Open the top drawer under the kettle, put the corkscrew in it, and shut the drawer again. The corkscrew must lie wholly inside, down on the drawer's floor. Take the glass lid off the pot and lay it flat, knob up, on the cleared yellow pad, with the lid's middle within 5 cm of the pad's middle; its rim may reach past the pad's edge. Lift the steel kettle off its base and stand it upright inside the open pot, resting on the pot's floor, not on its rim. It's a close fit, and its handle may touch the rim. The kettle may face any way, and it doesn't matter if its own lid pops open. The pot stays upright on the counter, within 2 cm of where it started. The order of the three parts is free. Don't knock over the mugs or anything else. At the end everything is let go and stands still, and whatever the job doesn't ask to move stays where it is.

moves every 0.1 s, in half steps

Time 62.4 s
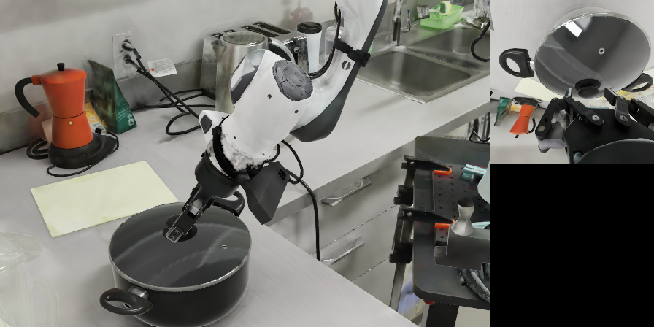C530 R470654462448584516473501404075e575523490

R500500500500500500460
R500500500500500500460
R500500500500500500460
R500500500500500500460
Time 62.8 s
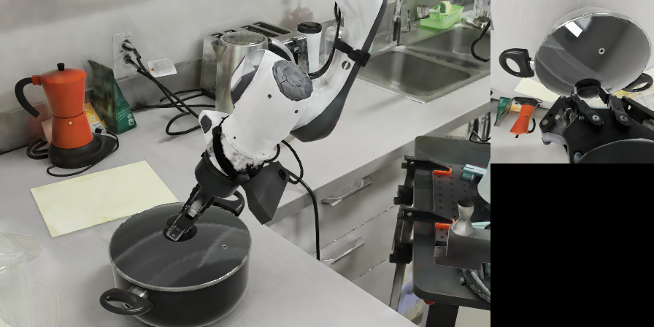C530 R470654462448584516473501404054e575523490

R500500500500500500460
R504504502498500499460
R504504502500500500460
R504504502500500500460
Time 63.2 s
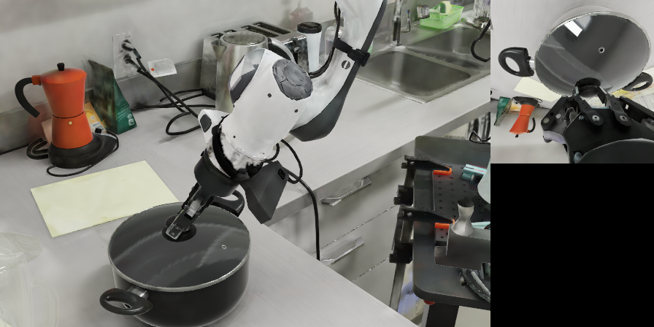C530 R469654462447584515473501404047e575523490

R504504502
R504504502
R504504502
R504504502
R504504502
R504504502
R504504502
R504504502
R504504502
R504504502
R504504502
R504504502
R504468502
R504434502
R487412527498502499490
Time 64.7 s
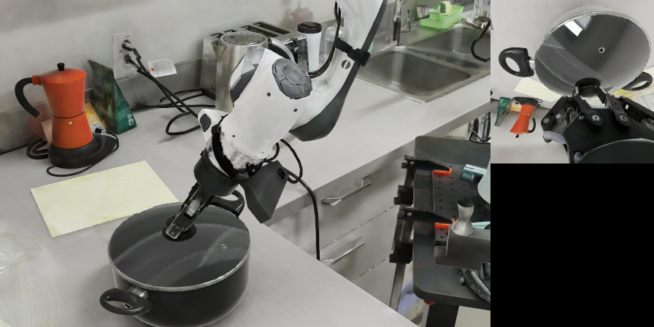C530 R469653462448584515473500404047e575523490

R472392553500504500490
R460402578502506501490
R455420589502508501490
R454442591502508501490
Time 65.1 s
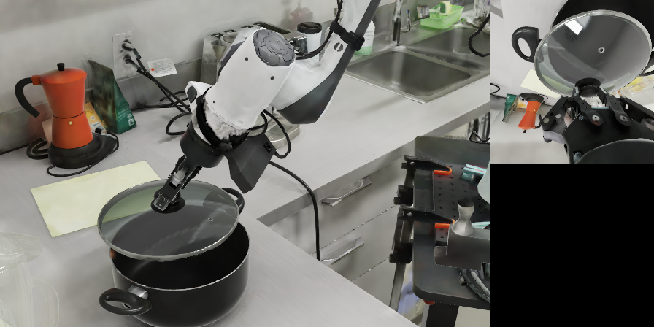C530 R463645473449584517468500405047e577520494

R464456560
R458462555502504501490
R449464555501504503490
R437466565501506503490
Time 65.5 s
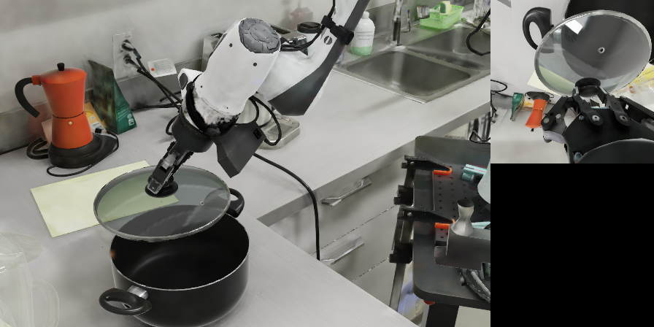C530 R459644483450584520464500407047e576521498

R445468553
R441470558502504501490
R439470562500504500490
R433470570500506500490
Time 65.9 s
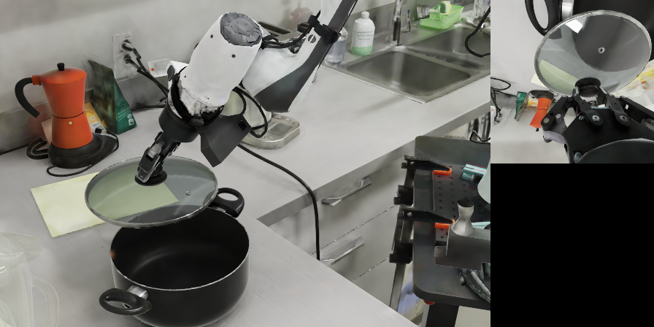C530 R454644491451584522460500408047e574523500

R442470554
R441470558501504503490
R439470562502506501490
R435470571502508501490
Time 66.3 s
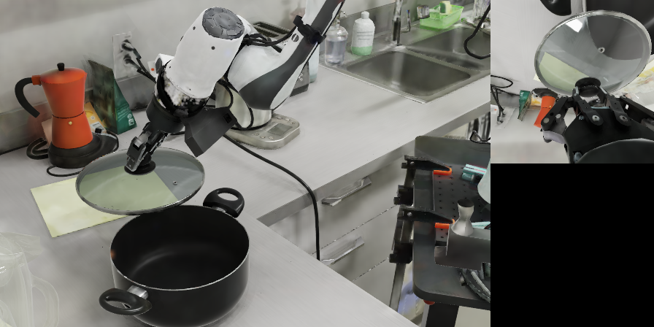C530 R446644502451584523456500410047e570527504

R444470555
R443480559502506501490
R442488561503506499490
R437496570501508498490
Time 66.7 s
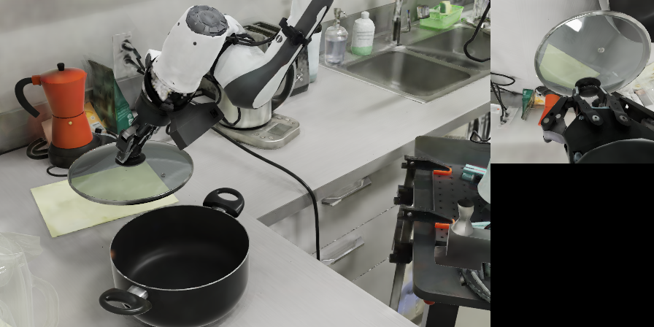C530 R440645512452584526453500412047e567531508

R447490554
R445502553500504500490
R445512553502504501490
R443524559502506501490
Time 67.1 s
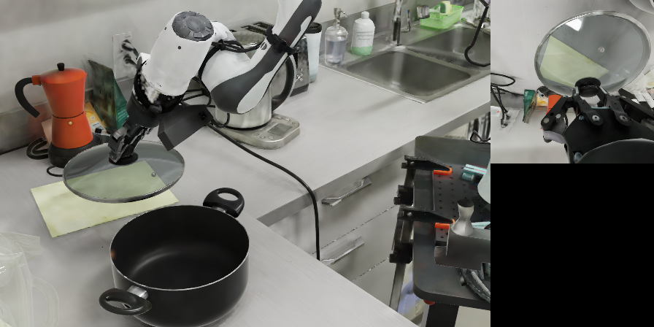C530 R436650519453584527450500413047e563537511

R450514547
R449518551501504498490
R445520553503506499490
R442526561502506501490
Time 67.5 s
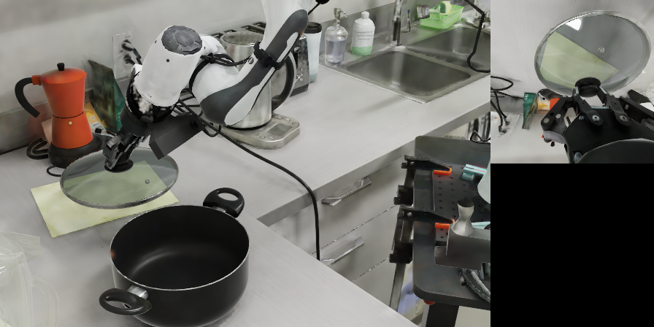C530 R431658527454584529447500415047e558546513

R448516548
R450524549502504501490
R450526549500504500490
R449526551500504500490
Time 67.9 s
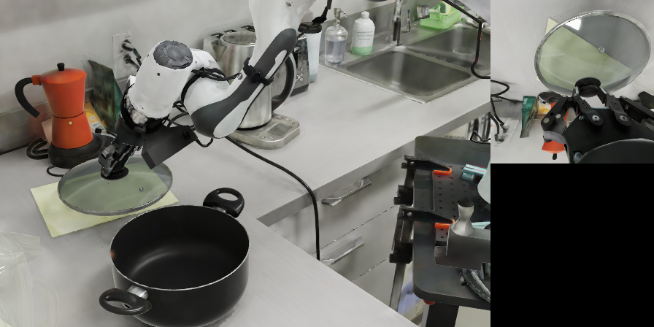C530 R427667533455584530445500417047e555556516

R455514543
R461514530
R469510518
R474506512
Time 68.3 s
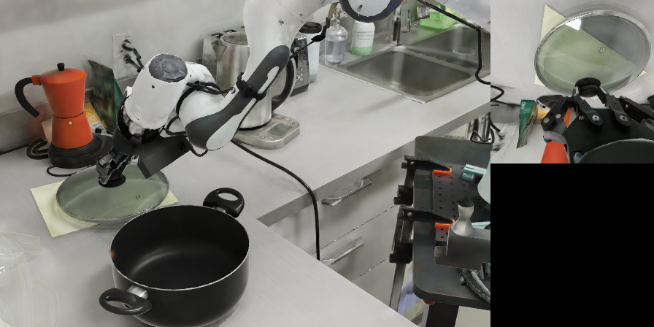C530 R424674537455584530444500417047e553565517

R477502511
R478496509
R478486509
R480484510
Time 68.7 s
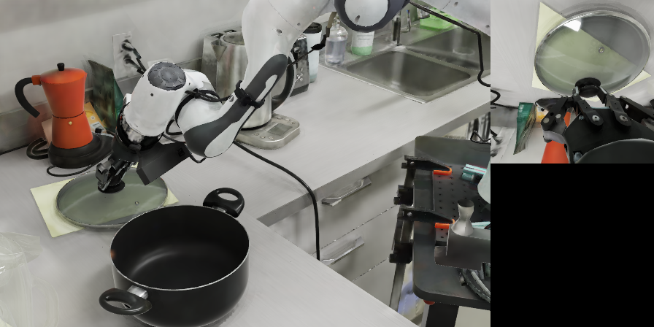C530 R423677537455584530444500417047e552568517

R483490507
R485496508
R488502507
R488502506
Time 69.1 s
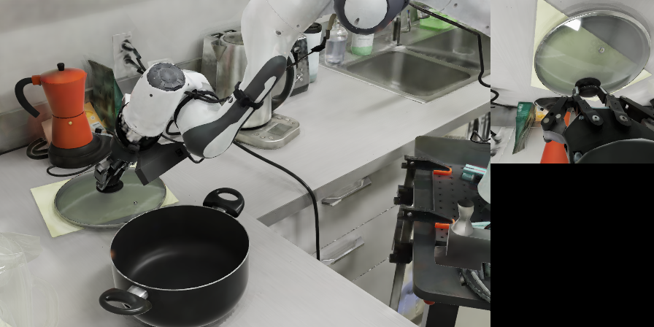C530 R422677538454583531445500417047e552569517

R490502506
R493502505
R493502505
R493502505
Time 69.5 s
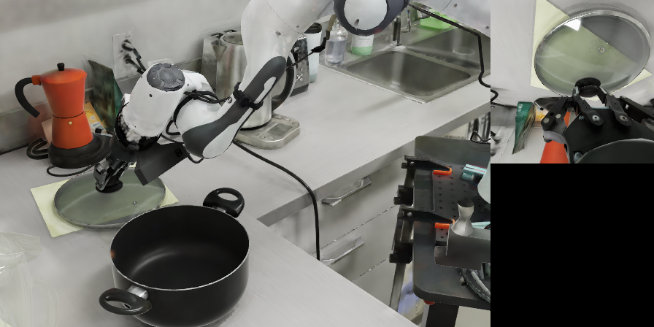C530 R422677538454583531445500417047e552570517

R493502505
R496502505
R498502504
hold
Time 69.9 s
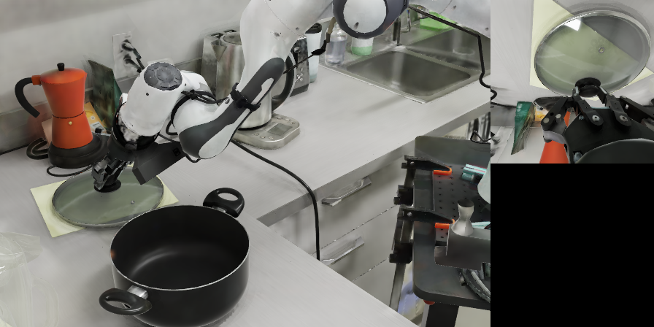C530 R421677538454584531444500417047e552571517

hold
hold
R504502502
R504502502
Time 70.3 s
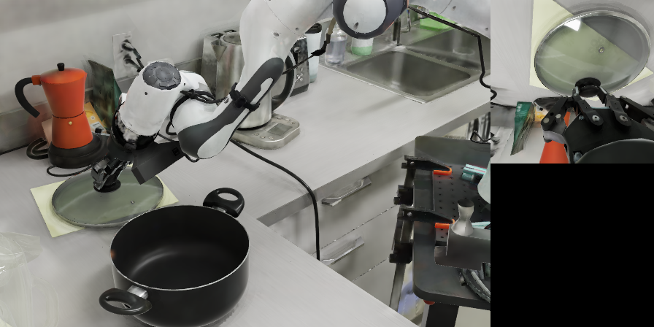C530 R421677538455584530444500417047e552571518

hold
R504502502500502500515
R504502502500502500515
R504502502500502500515
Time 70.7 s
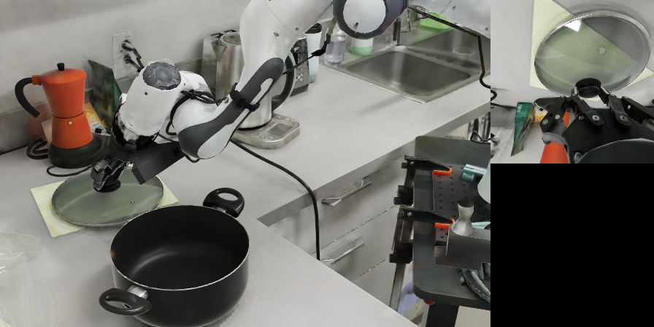C530 R421678538455584530444500417053e552571518

R503500499500502500509
R499492497
R499492497
R499492497
R499492497
R499492497
R499492497
R499492497
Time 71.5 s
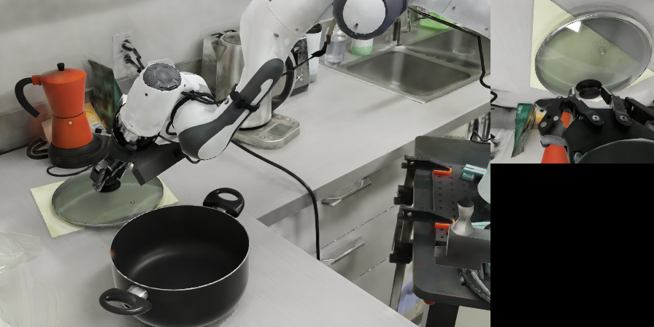C530 R421678538455584530444500417062e552571518

R509462491
R520432487
R537406487505500498500
R556390489507500495500
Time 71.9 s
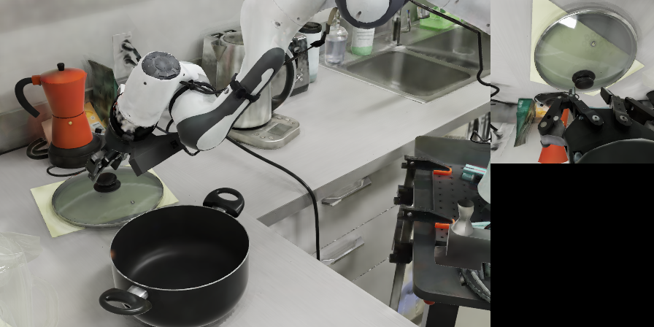C530 R421670536454583530443499418062e553565516

R586392515520502490500
R610398538532504484500
R632408557540504482500
R641414566545506480500
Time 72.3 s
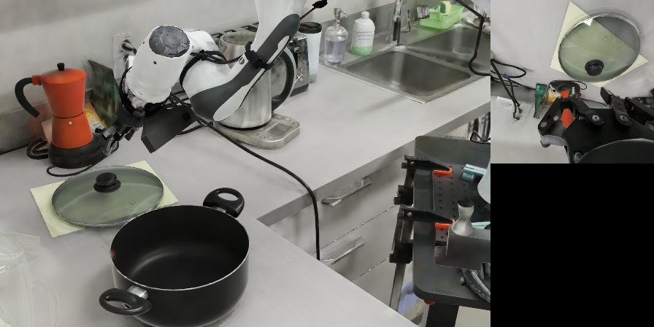C530 R431654542458580544442514419062e558547512

R636428564541506484500
R626442557536504486500
R616452550532504489500
R586470533520502492500
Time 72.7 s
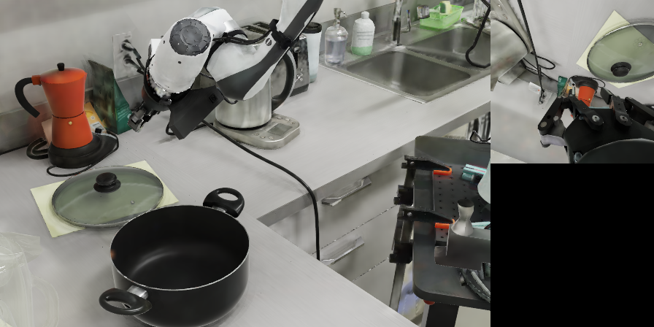C530 R444646551464573559441531425062e564535507

R581474530519502494500
R583476536521500497500
R590474544526500497500
R571480528517500497500
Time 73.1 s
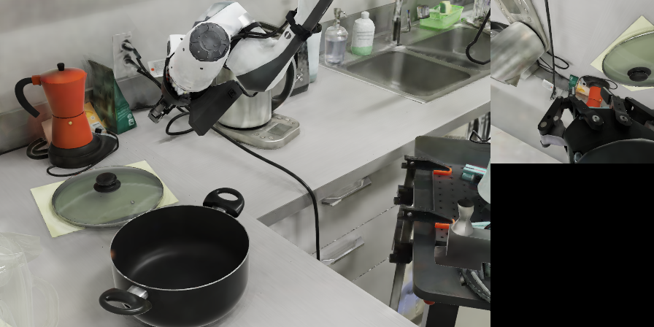C530 R456642558467566568440541431062e568529504

R574482527516500499500
R576482532517500502500
R587484540521500503500
R569488527514500503500
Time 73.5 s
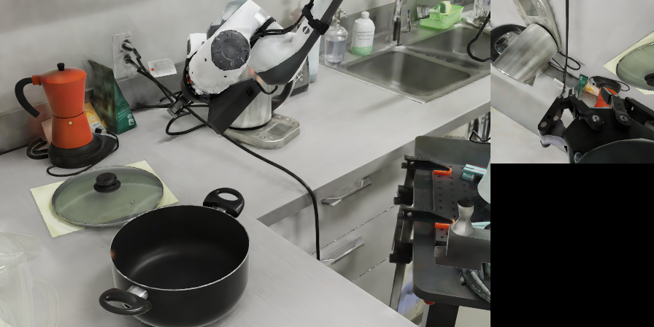C530 R465640564468559574438546437062e572525503

R569490527514498503500
R572488530515498505500
R584490538517500506500
R566492525512498503500
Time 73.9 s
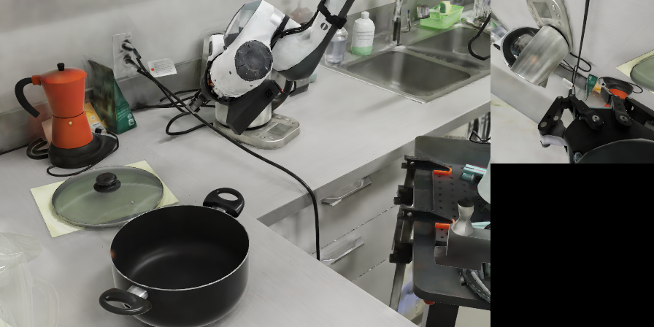C530 R474639570468552579435549441062e574522502

R567492526512498503500
R570490530513498504500
R580490537517498506500
R562492523512498503500
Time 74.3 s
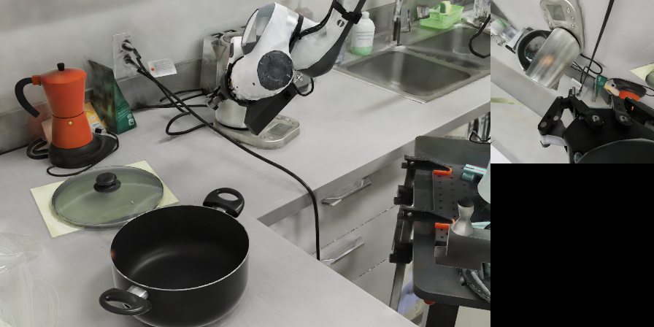C530 R485639578468544584432551447062e577520502

R564492524512498503500
R567490528514498503500
R578490536518498504500
R559494524513498502500
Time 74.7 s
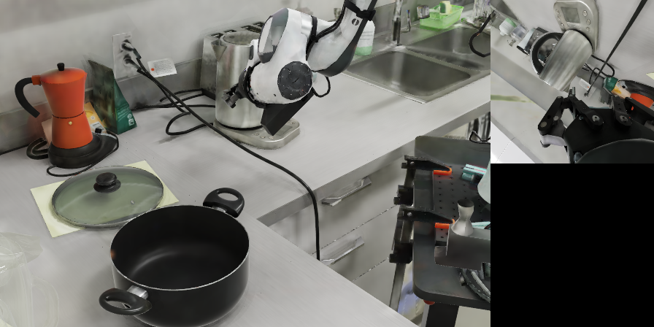C530 R495638584469537588430553453062e578519502

R561496525513498502500
R564494529515498501500
R574494536517498502500
R558496523511496501500
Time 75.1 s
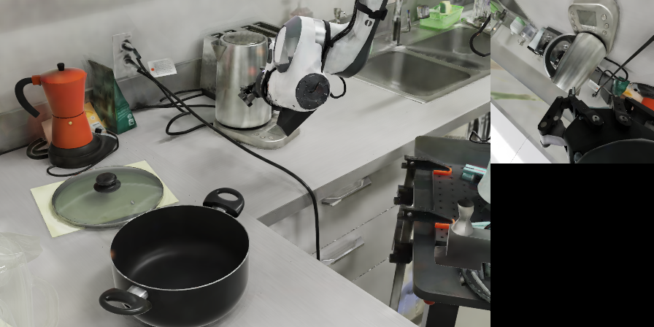C530 R505637590470529591428555459062e579518503

R558498526512496499500
R561496530513496500500
R571498537516498499500
R554500526512498499500
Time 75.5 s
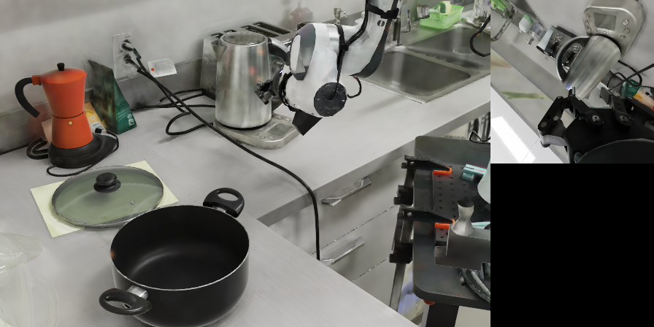C530 R513637595471522593427557463062e579518503

R555504529512498497500
R557506534515498496500
R568510544518498495500
R550514533513498495500
